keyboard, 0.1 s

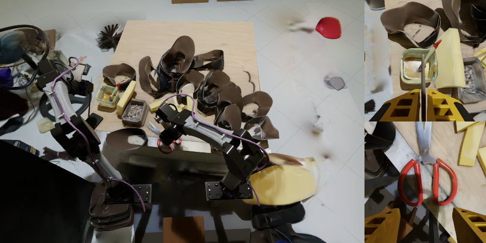R -69 860 378, -26 95 17, 70 6 71, 55. L -436 744 577, 27 76 59, 95 -10 -31, 4. Camera 963, -2 88 47, 100 2 0

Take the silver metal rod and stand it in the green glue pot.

R> a1 f1 L> a2 w1 x4
